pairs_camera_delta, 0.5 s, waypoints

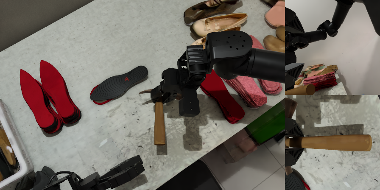R 58 14 908, -29 38 88, -96 -10 -27, 23. L -6 187 719, 89 -45 6, -6 1 100, 68. Camera 958, 0 -29 -96

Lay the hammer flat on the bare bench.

R: position x=-12 y=+20 z=-41 rotation rx=-3.9 ry=-21.7 rz=-1.4 grip=-23 | L: position x=+3 y=+0 z=+9 rotation rx=-3.1 ry=+1.7 rz=+0.3 grip=-1
